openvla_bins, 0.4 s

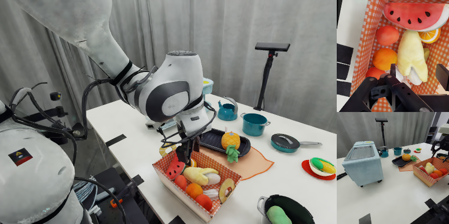R 81 150 559, 14 82 56, 53 -54 66, 62. Camera 561, -8 -88 -48

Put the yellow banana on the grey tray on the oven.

130 155 154 128 130 129 181
